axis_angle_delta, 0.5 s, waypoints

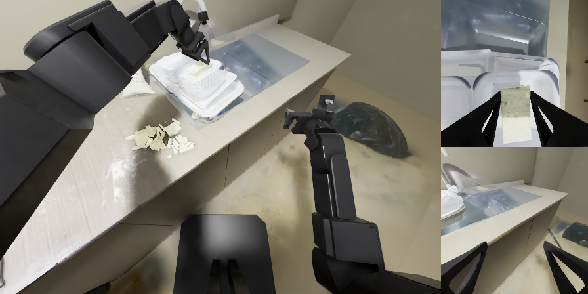R 587 -268 82, 96 -1 -26, -1 -100 0, 99. L 793 94 153, 22 -45 -87, -68 -71 19, 51. Base. Camera 218 25 461, 50 0 -87, 0 -100 0

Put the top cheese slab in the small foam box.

right position: 0.0 0.0 0.0; rotation: 0.68 0.72 -0.11 0.4
left position: -0.1 -0.4 -0.5; gripper: 7.0
base: 0.0 0.0 0.0
